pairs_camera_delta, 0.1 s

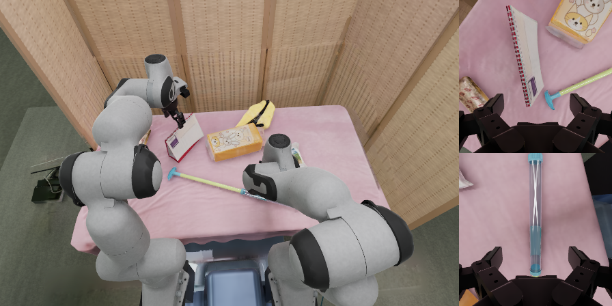R 162 135 1144, 1 53 85, -29 81 -51, 85. L -240 -137 1182, 2 54 84, 73 57 -38, 85. Camera 1184, -1 -54 -84

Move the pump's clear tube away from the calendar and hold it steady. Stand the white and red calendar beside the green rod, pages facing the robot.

R: position x=+0 y=+0 z=+0 | L: position x=+4 y=-36 z=+27 rotation rx=-0.5 ry=-4.1 rz=-6.4
